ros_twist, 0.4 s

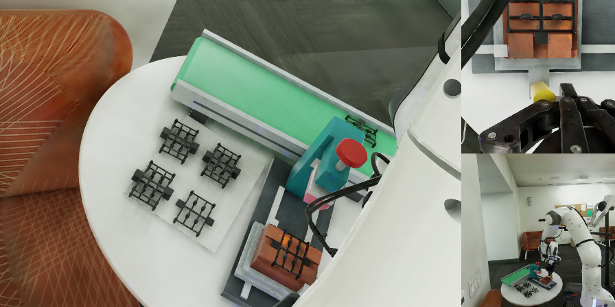R 279 -387 53, 20 11 -97, 78 -62 9, 0. Camera 0 197 702, 52 -50 -69, -30 -86 40

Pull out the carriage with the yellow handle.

twist: {linear: {x: -0.022, y: 0.019, z: 0.001}, angular: {x: 0.00, y: 0.00, z: 0.00}}
gripper: {position: 0.000}
